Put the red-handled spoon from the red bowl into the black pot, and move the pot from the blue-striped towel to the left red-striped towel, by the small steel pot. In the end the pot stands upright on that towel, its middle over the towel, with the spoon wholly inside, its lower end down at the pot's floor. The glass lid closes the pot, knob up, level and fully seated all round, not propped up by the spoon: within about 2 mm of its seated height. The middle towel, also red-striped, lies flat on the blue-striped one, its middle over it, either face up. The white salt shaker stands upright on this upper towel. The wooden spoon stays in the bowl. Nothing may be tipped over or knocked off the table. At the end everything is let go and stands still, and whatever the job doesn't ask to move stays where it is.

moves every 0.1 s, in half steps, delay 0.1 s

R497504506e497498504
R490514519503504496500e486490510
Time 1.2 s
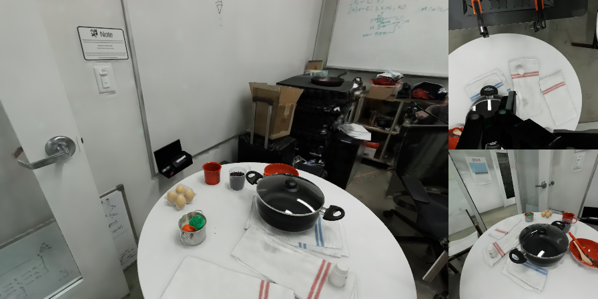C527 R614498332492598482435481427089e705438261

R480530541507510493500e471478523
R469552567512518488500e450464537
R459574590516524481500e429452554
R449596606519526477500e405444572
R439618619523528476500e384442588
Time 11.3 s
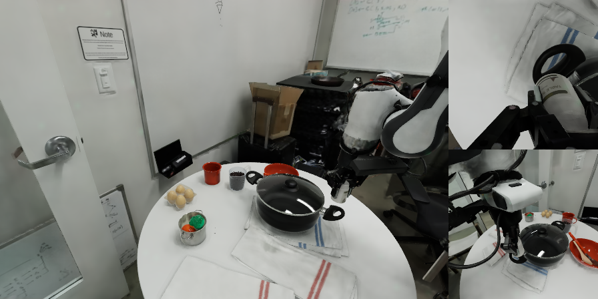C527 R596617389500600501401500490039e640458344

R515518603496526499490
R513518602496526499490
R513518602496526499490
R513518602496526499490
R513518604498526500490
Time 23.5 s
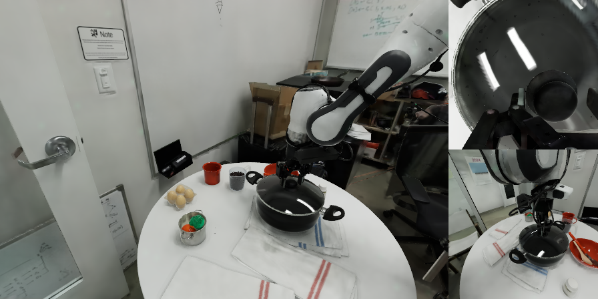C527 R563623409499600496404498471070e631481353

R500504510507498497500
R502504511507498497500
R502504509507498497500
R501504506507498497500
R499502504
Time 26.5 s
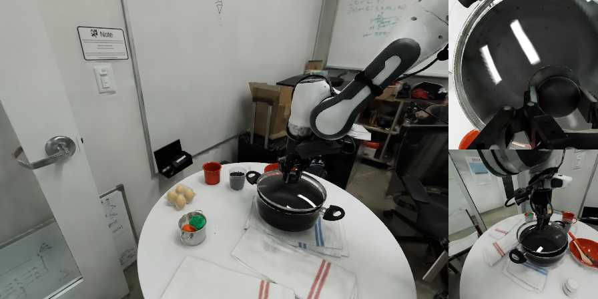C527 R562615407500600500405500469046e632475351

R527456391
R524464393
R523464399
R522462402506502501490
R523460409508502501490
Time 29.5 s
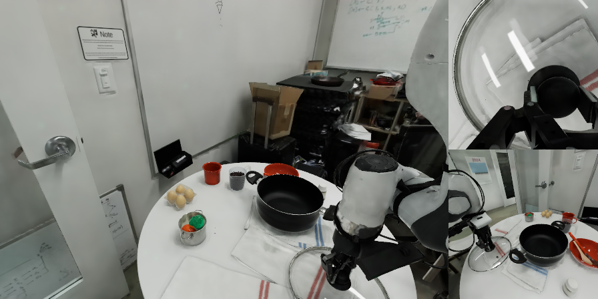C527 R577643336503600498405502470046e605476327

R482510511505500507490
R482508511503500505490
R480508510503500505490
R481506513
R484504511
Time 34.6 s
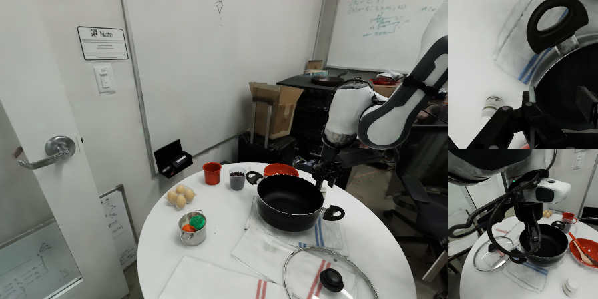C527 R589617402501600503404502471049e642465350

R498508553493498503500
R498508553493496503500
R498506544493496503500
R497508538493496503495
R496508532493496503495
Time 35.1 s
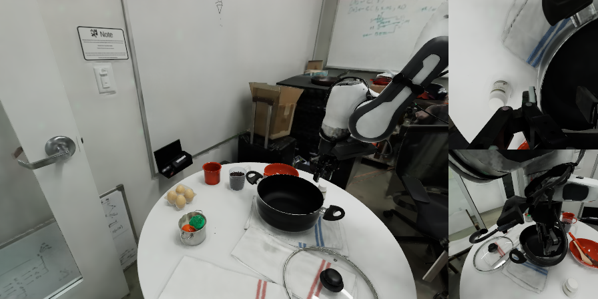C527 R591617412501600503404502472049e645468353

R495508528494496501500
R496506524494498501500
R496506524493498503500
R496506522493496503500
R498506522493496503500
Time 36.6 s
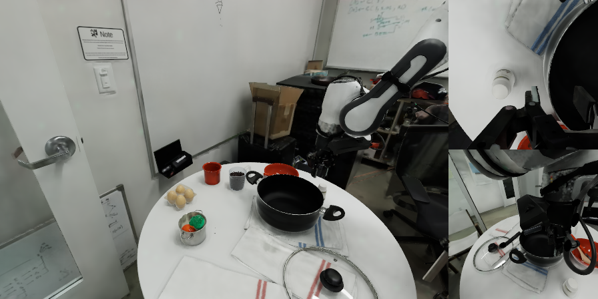C527 R591618419500600500404500471044e647472356

hold
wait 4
R500518498
R503538496
R502562498500500498493
R500576502502500498493
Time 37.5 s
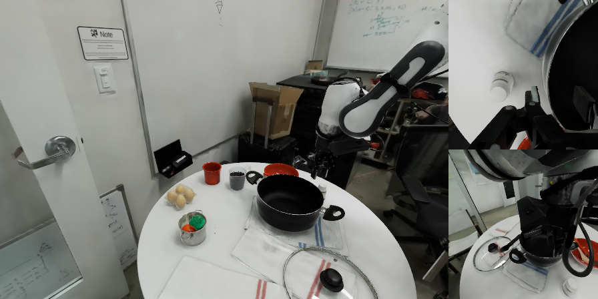C527 R591620418500600499404500470043e647474356

R499564508504500501494
R496560511
R495554513
R497548516506498499500
R497540516506498499500
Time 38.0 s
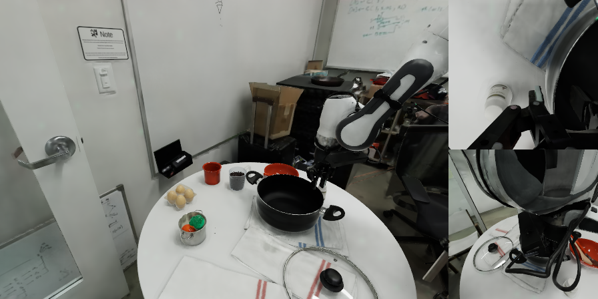C527 R592630417500600497404499471037e645481359

R495536515506498499500
R497530516508498500500
R497528514508496500500
R497528514508496500500
R498528512506498499500
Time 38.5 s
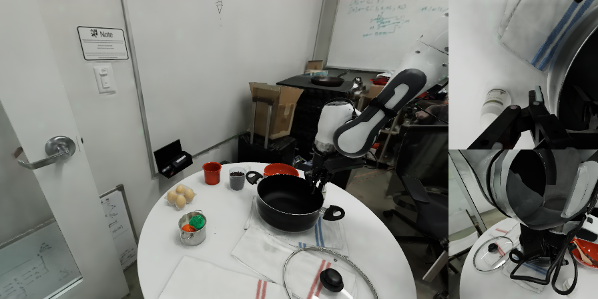C527 R591636417500600497404499471037e644486360

R500528512506498499500
R500524512506498499500
R500518512508498500500
R500512512508496500500
R500508512508496500500
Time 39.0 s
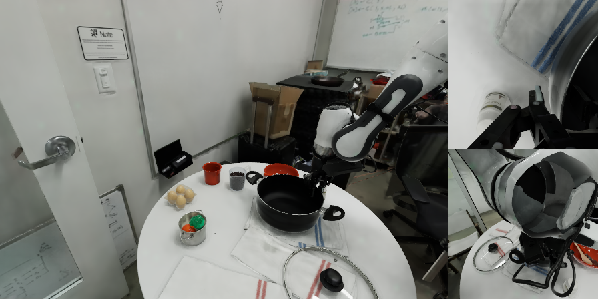C527 R591639417500600497404499472037e643488361

R500506512508496500500
R500506512506498499500
R500506508
R499504504
hold
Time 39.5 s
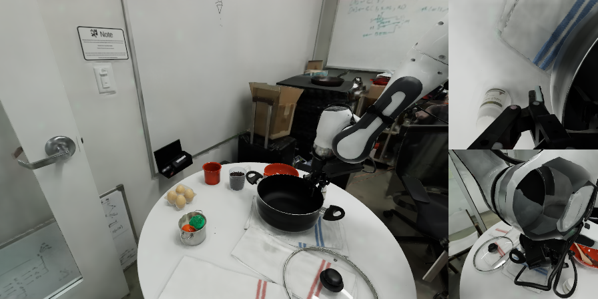C527 R591639419500600499405500470037e643489361

hold
hold
hold
hold
hold
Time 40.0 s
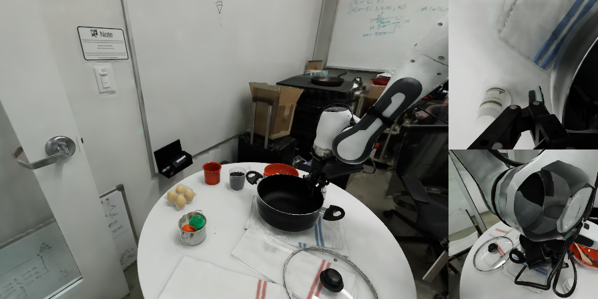C527 R591640419500600500405500470037e642489361

hold
R500500500500500500463
R500500500500500500463
R500500500500500500465
R500500500500500500476
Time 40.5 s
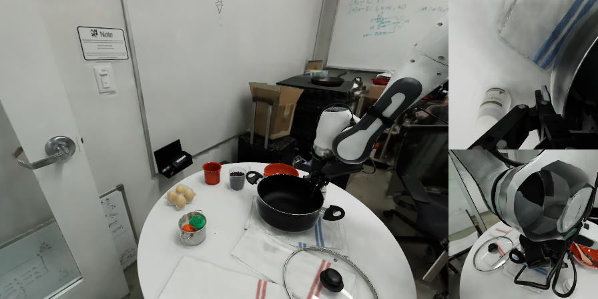C527 R591640419500600500404500471019e642489361

R500500500500498500486
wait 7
R505474497
R507448493
R504420478
R501392462
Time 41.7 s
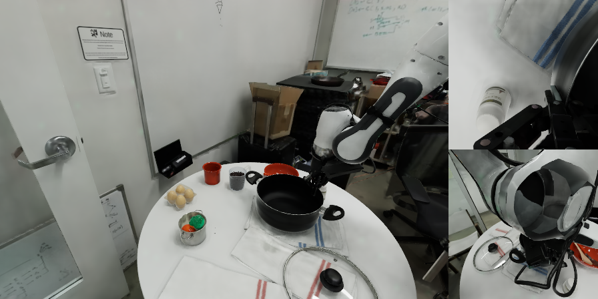C527 R591639419500600500405500470004e642488360

R485396438
R468408421
R454428408
R445446404500500500496
R440456407
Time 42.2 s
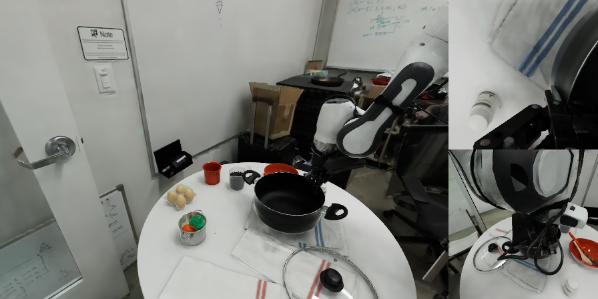C527 R586631409501600499405501468004e640480357

R441460414
R444460420
R447460425
R448458429506502503496
R446458429
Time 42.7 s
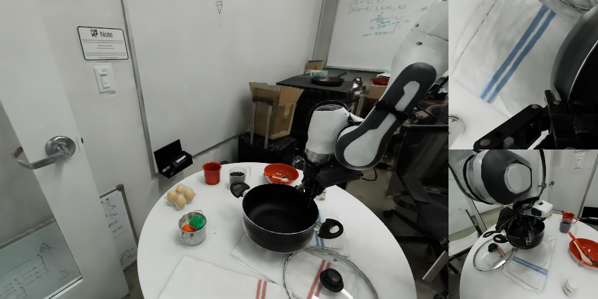C527 R574632392502600498406501467004e631478352

R446456429
R446456429
R444458428504502503496
R444458428
R444458430
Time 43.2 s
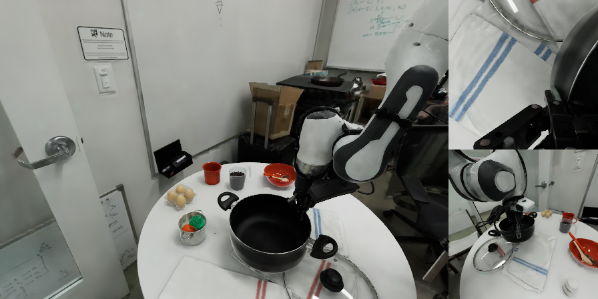C527 R563632378502600498406501465004e623477346

R444460430503502505496
R444460430503502505496
R442460430503502505496
R440462430503502505496
R440464430503502505496
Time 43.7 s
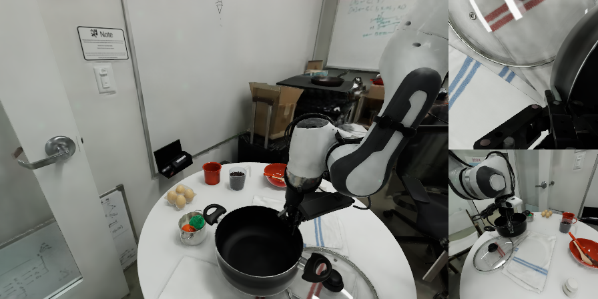C527 R552633363502600498407501464004e616477340

R438466431503502505496
R435466433503504505496
R431468436503504505496
R430470440503504505496
R446472461503504505496
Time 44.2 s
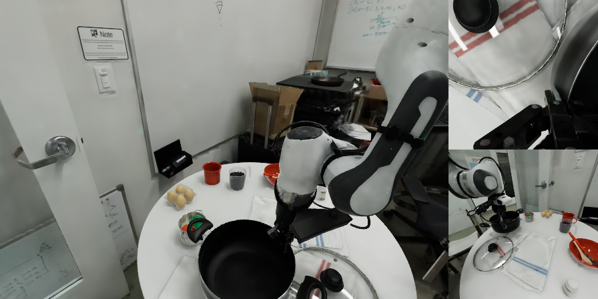C527 R542632348502600499408501462004e609477333

R455486469502506502496
R461498478502506502496
R465506481500506502496
R468504488500506502496
R472504495500506502496
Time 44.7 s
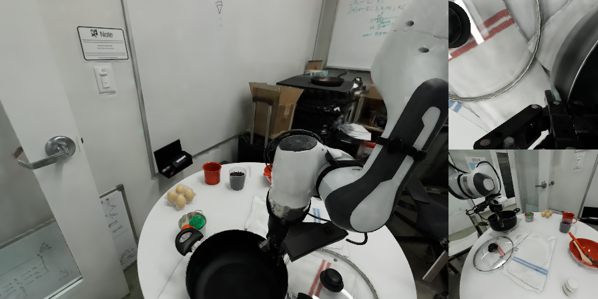C527 R536634340502600500408501461004e605479328

R475502501502506502496
R478500506501506504496
R480500507501506504496
R485504505499506504496
R485508505500506502496
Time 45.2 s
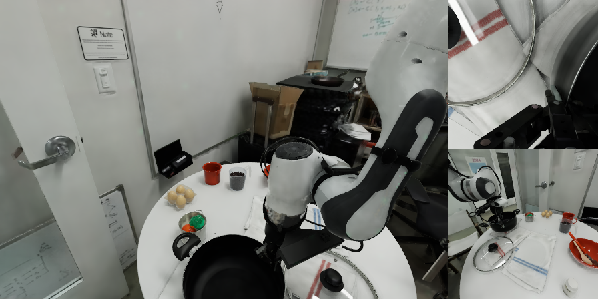C527 R535637339501600500408501461004e603482328

R487512504500506502496
R487508504500506502496
R487504502500506502496
R489502502500506502496
R490502500500506502496
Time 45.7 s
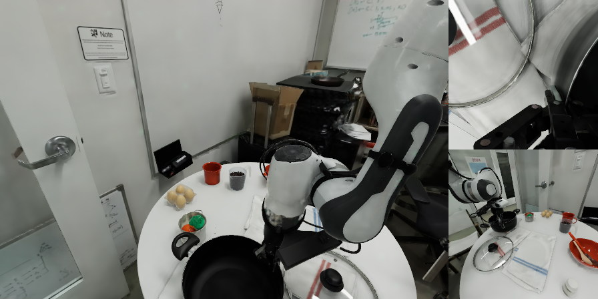C527 R534639340501600500408501461004e603484328

R490502500500506502496
R492502500500506502496
R492502500500506502496
R494500501
R496500501
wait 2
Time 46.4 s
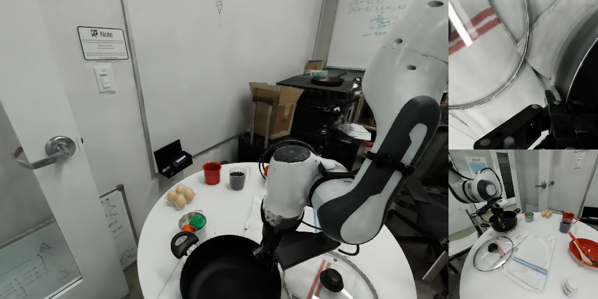C527 R533639340500600500407500463004e602484328

hold
hold
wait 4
R502500502500500500532
R502500502500500498532
R502500502500500498530
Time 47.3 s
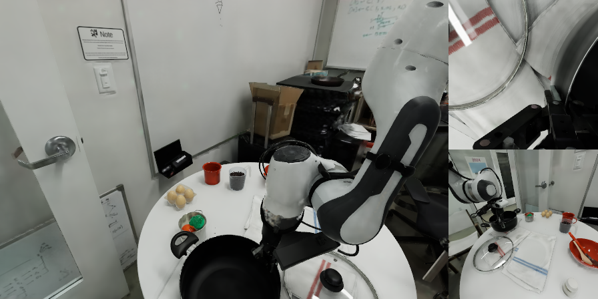C527 R533639340500600500407500464010e602484327

R505500495500498498521
R508502491498498498511
R508502491
R507502493
R505500495
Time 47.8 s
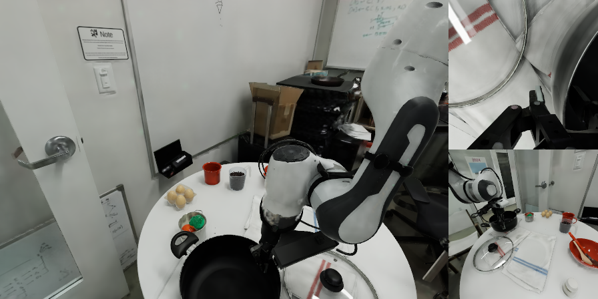C527 R532639341500600500407500464036e602485327

R505498495
R505496497
R505496497
R503496496
R502496498
R502464498
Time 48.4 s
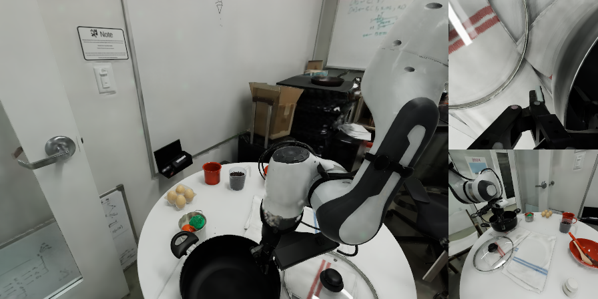C527 R533639340500600500407500464036e602484327

R502434500
R506390513
R513356527
R525364550500510502500
R534384566499522506500
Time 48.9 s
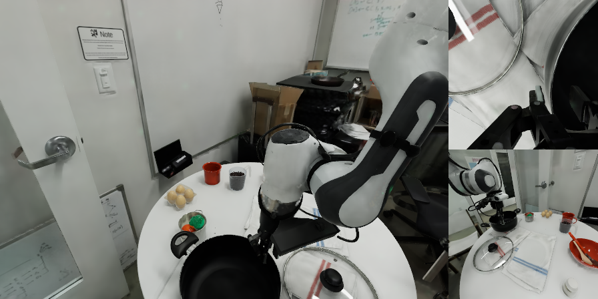C527 R531627342500600500406500465036e606477328

R542426577497532507500
R544458581494536509500
R537482582494538511500
R529494585495538513500
R523498586497538514500
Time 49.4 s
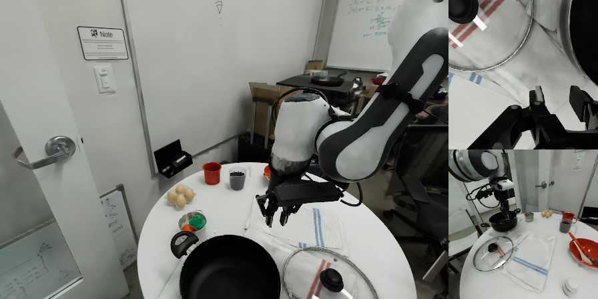C527 R537616358496600499401496484036e615467332

R518500587497538514500
R516504590497540514500
R513508594499540516500
R510510598499540516500
R507514601499540516500
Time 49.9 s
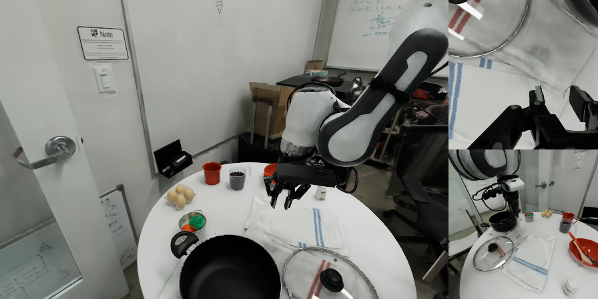C527 R544615374490599498401490506036e620468339

R505514603499540514500
R503514604499542514500
R502514606499542514505
R502514606499542516505
R504516609499542516505
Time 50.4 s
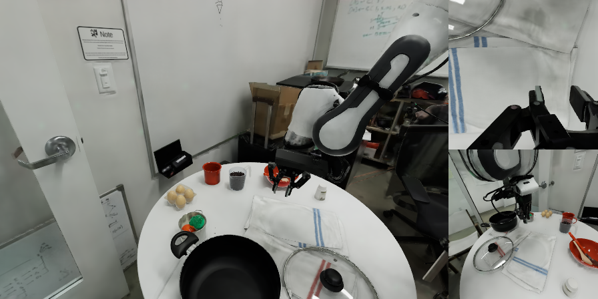C527 R548616391484599500406484529038e625471345

R504516609499542516500
R504516609499540516500
R502516608499540516500
R502516608499542516500
R502516608499542516500
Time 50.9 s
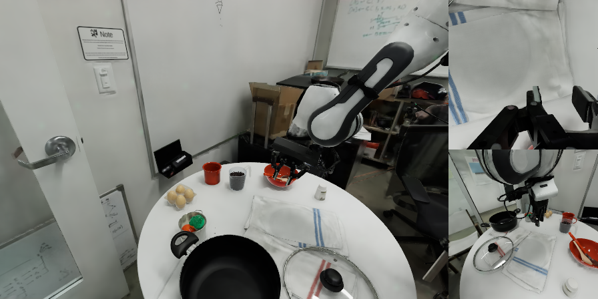C527 R553617409478597503416479550041e629477350

R504516611499542516500
R504516611499542516500
R506516611497542514500
R506516609497540514500
R501516582498530510500
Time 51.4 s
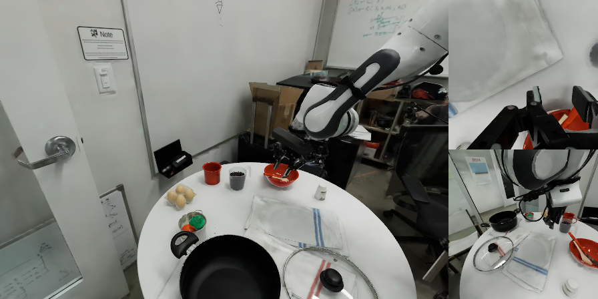C527 R556618427472596508432474569041e633483355

R502516576498528510500
R501514569498526510500
R502512567499526508500
R501512557499522508500
R503512551499520506500
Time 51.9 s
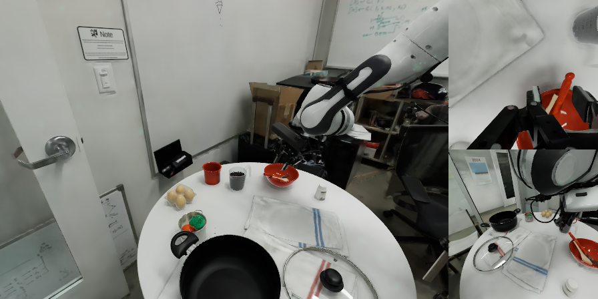C527 R558618438469594512444472578041e634489357

R502512545499518506500
R502512541499516504500
R503510539499514504500
R505510538499514504500
R505510538499514504500
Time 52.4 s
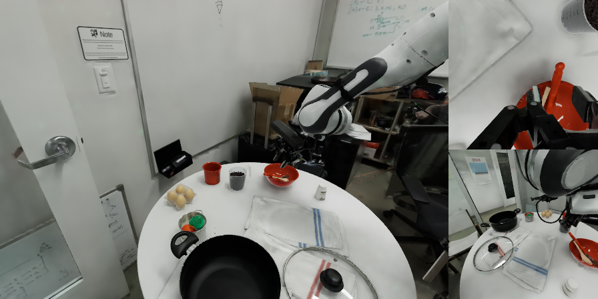C527 R559619443468594513451471582041e635493358

R505510538498514502500
R504510531500510502500
R503510527500508502500
R504510521500508502500
R503510517500506500500
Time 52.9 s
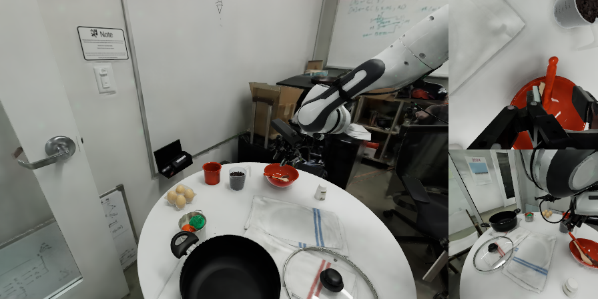C527 R559619446467593514454471584041e635495359

R503508517500506500500
R501508516500506500500
R501508514
R502506511
R501504506
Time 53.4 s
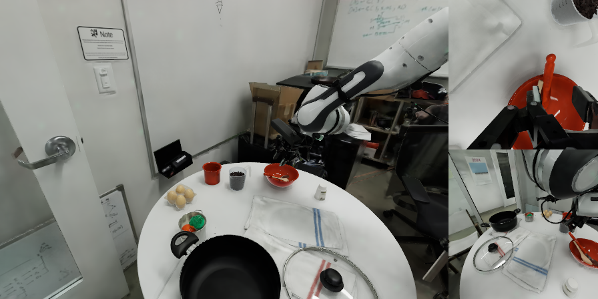C527 R559620448467593514456471585041e635496359

hold
hold
hold
hold
hold
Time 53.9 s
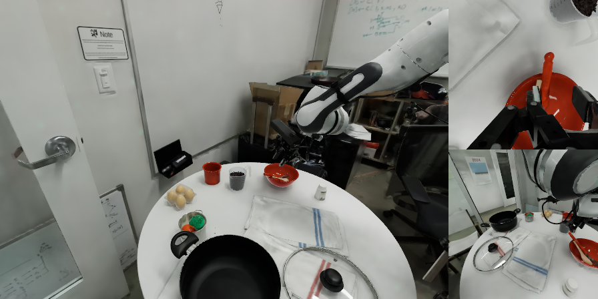C527 R559620449467593515456471585041e634498359

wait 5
R494516501504502503500
R485536503505504507500
R474556507510506510500
R465570514514508513500
R469558514512508512500
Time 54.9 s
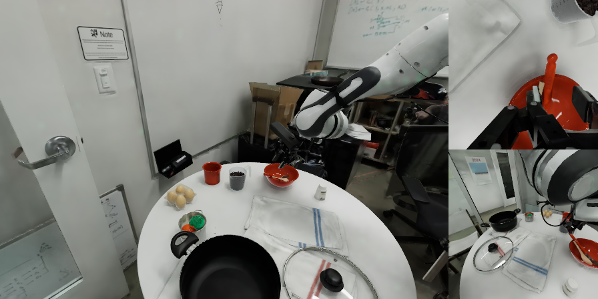C527 R559624448467593517458470585041e634501359

R468554516508506510500
R472546521507504507500
R471538525505504507500
R475532524505504505500
R480530521503502505500
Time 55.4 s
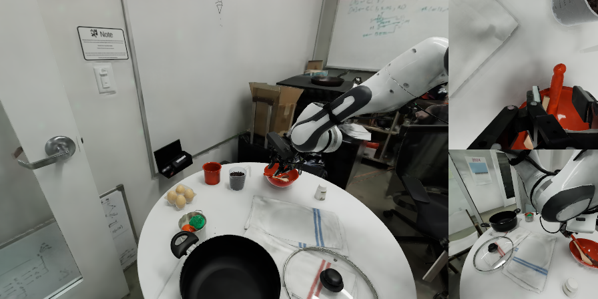C527 R555633449464591520460466585041e631511358

R483528517
R486526518
R487526516
R487524514
R487526514
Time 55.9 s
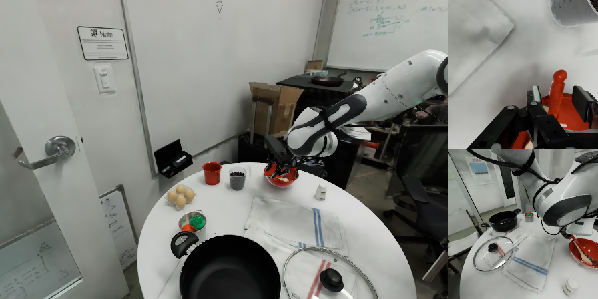C527 R552637451464591521461465585041e630519356

R490522512
R494516511
R496512509
R498508510
R499506508
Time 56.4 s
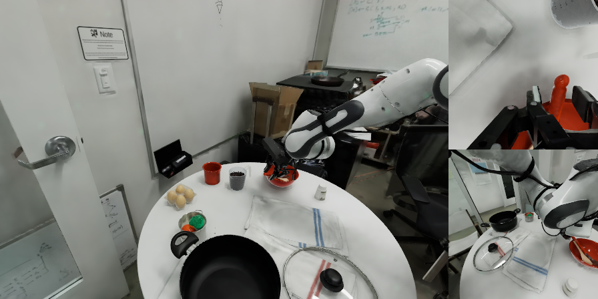C527 R551640451464591521461465585041e629524355

R499504506
R499504504
R500504502
hold
hold
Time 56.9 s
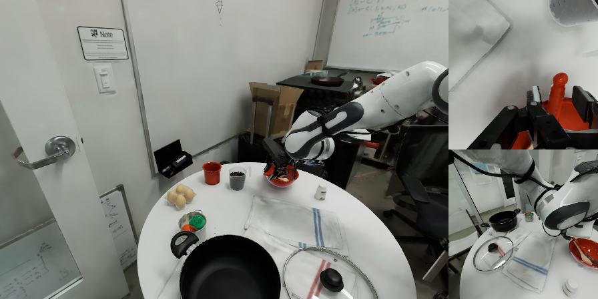C527 R551640452463591522461464585041e629525355

hold
hold
hold
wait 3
R500500500500500500460
R500500500500500500460
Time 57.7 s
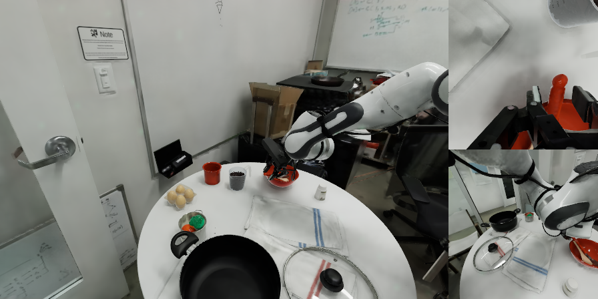C527 R551640452463590522462464585040e629526355

R500500500500500500461
R500500500500500500472
R500500500500500500482
R500500500500500500486
R500500500500500500486
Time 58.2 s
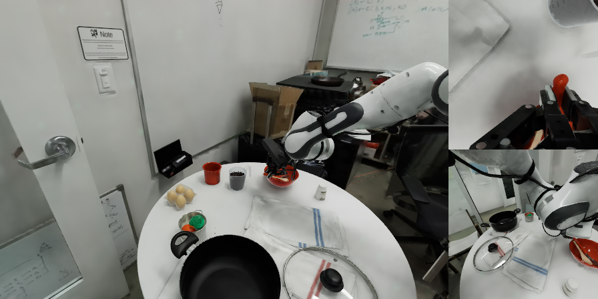C527 R551640452463590522462464585014e629524355

R500500500500500500486
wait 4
R507470495
R512438492
R512408468500498498490
R511386441499494496490
R506398412498486491490
R504418391498480487490
R504446381499476484490
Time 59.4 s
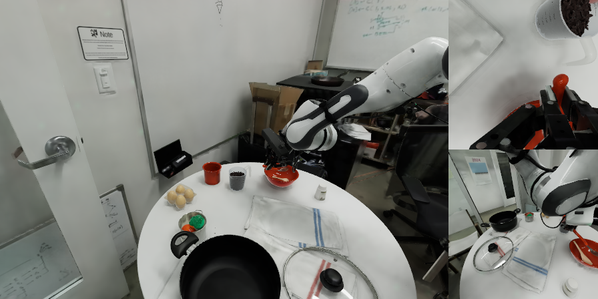C527 R548627449462590522459462583014e629510357

R503466376501474482490
R502476380503474482490
R503480387505476483490
R504478393507476483490
R503476399507476483490
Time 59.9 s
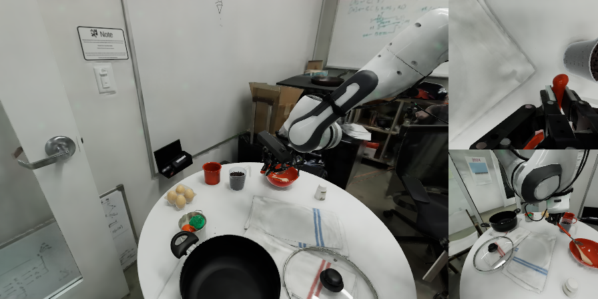C527 R542623429465592516444466576014e625495354

R502472401507476483490
R500470402507476485490
R500470404507478485490
R500472404509478485490
R501472407509478485490
